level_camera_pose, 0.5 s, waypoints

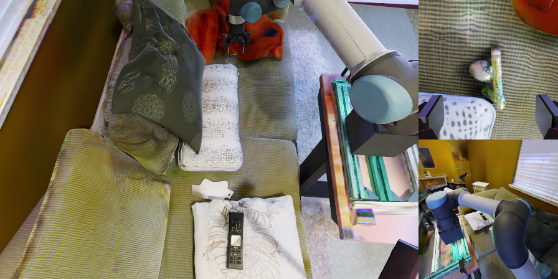R 130 1027 1028, 3 97 -24, 100 -1 8, 66. Camera 1154, 0 89 45, 100 0 0
R533757507503597476600499508066

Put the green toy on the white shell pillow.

R534760511502597476600500510066
